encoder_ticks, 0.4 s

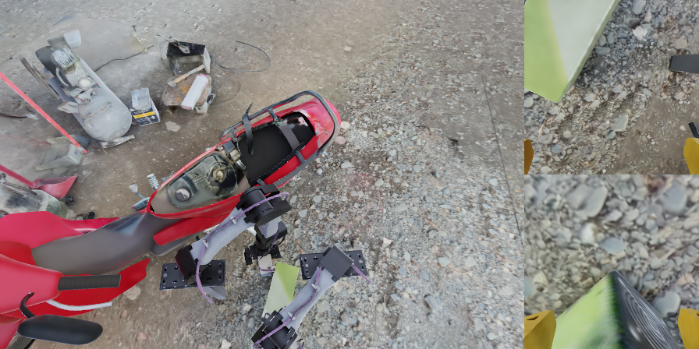R joints 132 204 88 30 -11 -77, -173 -83 127, -19 -8 -98, -48 88 2, 76. L joints -62 155 56 -1 12 110, 85 4 346, -26 5 -96, -16 98 9, 93. Camera -167 -9 1467, 52 -1 -85, -6 -100 -3
3545,4370,3050,2387,1924,1177,76,1348,3808,2680,2041,2185,3294,93

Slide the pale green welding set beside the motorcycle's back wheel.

3526,4372,3051,2365,1926,1166,75,1377,3607,2516,2080,2138,3230,93
